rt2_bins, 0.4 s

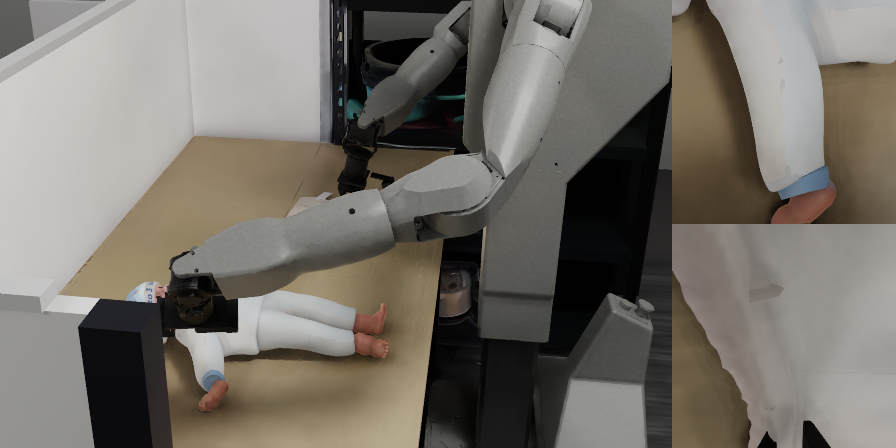R 417 -265 27, 17 -2 -99, 8 100 -1, 10. L 568 556 152, 13 -59 -80, -98 -21 0, 89. Base. Camera 140 1894 1010, 13 -89 -43, -99 -14 0

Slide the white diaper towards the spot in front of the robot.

0 141 206 130 129 129 143 255 128 128 128 128 128 128 0 128 128 128
